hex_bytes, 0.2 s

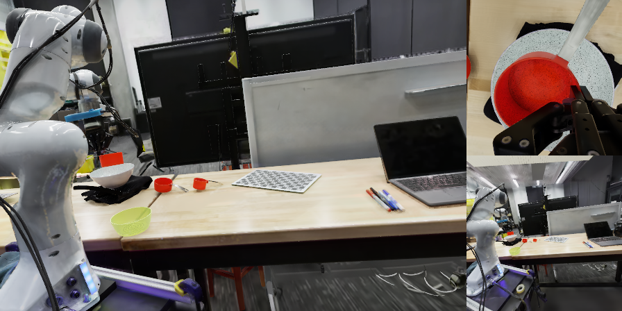R -568 220 1152, 9 97 -23, -100 9 -1, 4. Camera 386, -3 23 97, 99 12 0

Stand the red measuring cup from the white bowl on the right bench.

7FC7FF80E80680B7EDFFF
